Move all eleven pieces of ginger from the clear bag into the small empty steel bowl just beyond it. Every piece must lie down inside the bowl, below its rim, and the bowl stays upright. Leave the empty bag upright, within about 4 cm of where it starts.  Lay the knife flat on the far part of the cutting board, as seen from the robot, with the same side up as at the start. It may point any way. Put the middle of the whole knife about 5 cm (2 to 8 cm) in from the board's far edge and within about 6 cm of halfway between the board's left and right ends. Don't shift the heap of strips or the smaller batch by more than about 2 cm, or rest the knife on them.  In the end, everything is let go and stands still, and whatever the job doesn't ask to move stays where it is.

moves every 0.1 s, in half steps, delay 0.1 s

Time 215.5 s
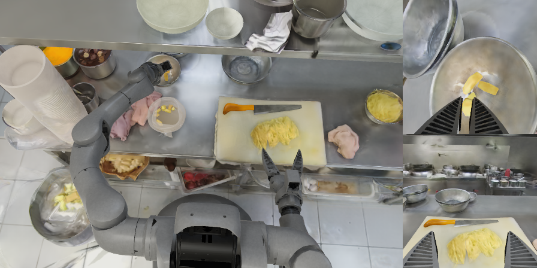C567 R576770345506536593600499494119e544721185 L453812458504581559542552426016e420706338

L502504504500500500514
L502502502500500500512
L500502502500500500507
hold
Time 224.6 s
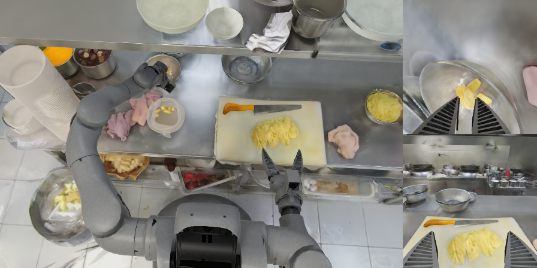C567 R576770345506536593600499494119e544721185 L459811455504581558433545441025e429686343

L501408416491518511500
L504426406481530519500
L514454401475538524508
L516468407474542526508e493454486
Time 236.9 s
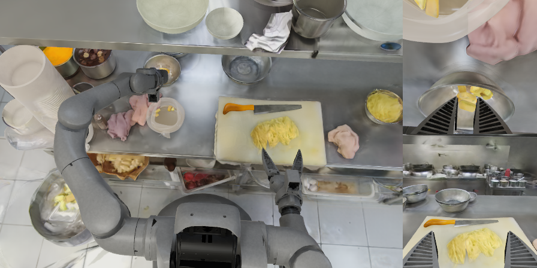C567 R576770345506536593600499494119e544721185 L458808449503581559400500506031e421684341

L504520508
L504506502500500500514
L502504500500500500512
L500502500500500500507
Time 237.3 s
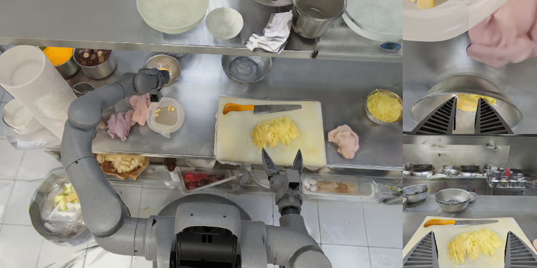C567 R576770345506536593600499494119e544721185 L458812451503581558400500506038e425687342

hold
hold
hold
hold
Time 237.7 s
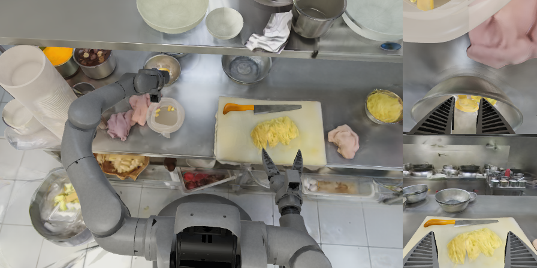C567 R576770345506536593600499494119e544721185 L458812451503581558400500506041e424687342

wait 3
L498462472
L498424442
L501418420496508500500
L504436404490514503500
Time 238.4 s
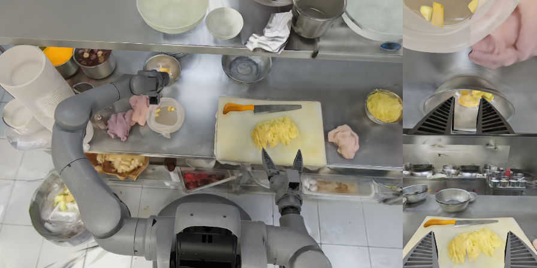C567 R576770345506536593600499494119e544721185 L459804443504581558400499508041e417682339

L509462391486522507495
L515478387484526507495e447476459
L515494387480526507495e460486468
L511510385476526507495
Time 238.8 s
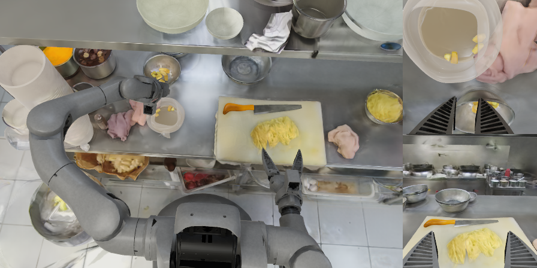C567 R576770345506536593600499494119e544721185 L462797422508587549403496523036e407674332

L510534407466518506495
L512554427460512504495
L506536466476506503495
L503516484490502503495
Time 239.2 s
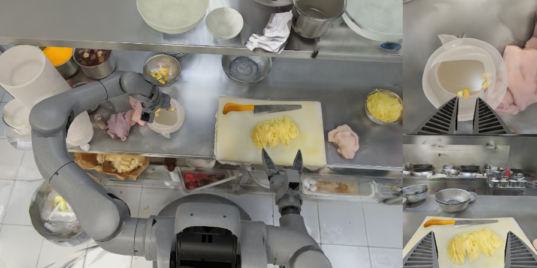C567 R576770345506536593600499494119e544721185 L463804406510595529406499535027e409672333

L502504492496500500495
L502502492498500500495
L502502494
L502502494
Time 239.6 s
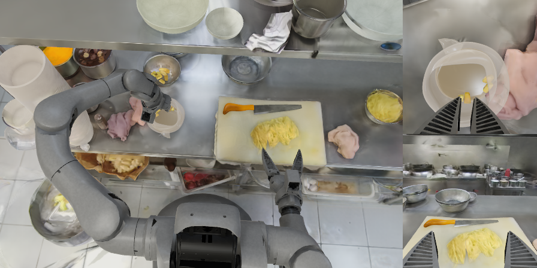C567 R576770345506536593600499494119e544721185 L464805405509596526407499535020e411672334

L500502496
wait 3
L502526504
L505552510
L503558514
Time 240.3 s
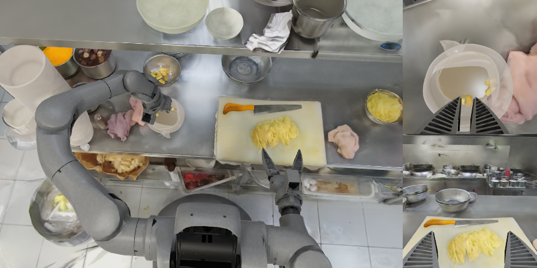C567 R576770345506536593600499494119e544721185 L464808405509596526406500535019e412674335

L505554514
L503542514
L503534512
L501520510
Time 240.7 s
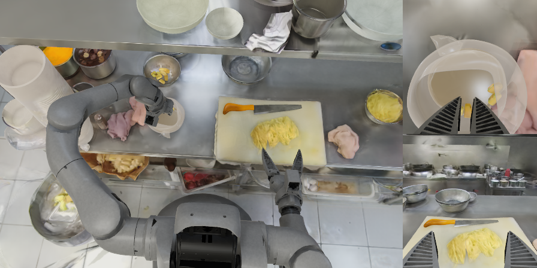C567 R576770345506536593600499494119e544721185 L465817407509596525406500535019e416679338

L500512508
L501504512
L503502518
L503500518
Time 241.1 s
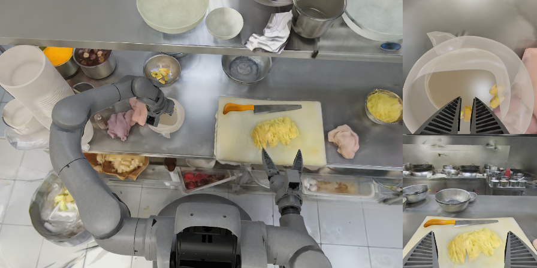C567 R576770345506536593600499494119e544721185 L466820408509596525406500535019e418681339

L503500514e504508502
L500500508e498508500
L494504502
L492502502500500500495
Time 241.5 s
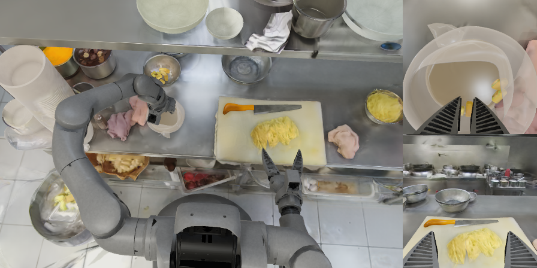C567 R576770345506536593600499494119e544721185 L467820410510596525406500535019e419682340

L494500506502500500495
L494500504502500500495
L498498504500500502495
L500498504500500500495
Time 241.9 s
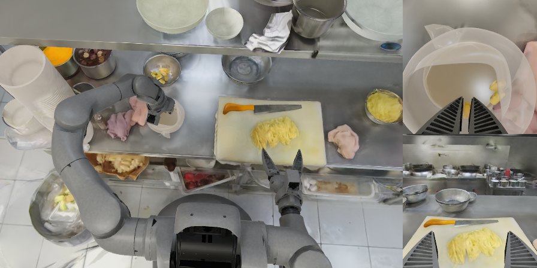C567 R576770345506536593600499494119e544721185 L466820410510596526406500535011e419682340

L500500502500500500495
L500500500500500500495
L500500500500500500495
L500500500500500500508
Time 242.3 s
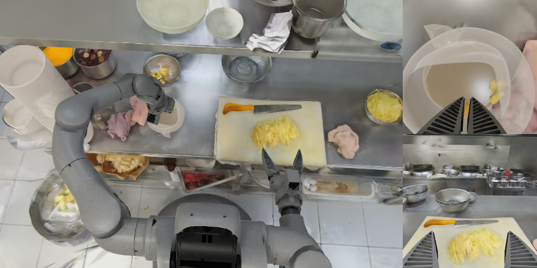C567 R576770345506536593600499494119e544721185 L466820410509596525406500535009e419682340

hold
hold
hold
L495460490
